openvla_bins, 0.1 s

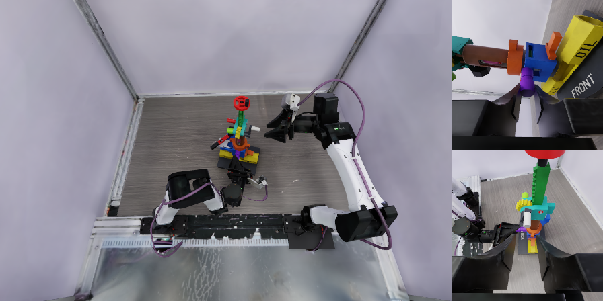R 150 -75 755, -93 -7 36, 24 -86 45, 39. L 45 41 934, 26 -85 45, 19 51 84, 25. Camera 956, -3 -49 -87

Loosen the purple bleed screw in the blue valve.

128 128 128 128 128 128 114 128 128 127 120 151 115 0
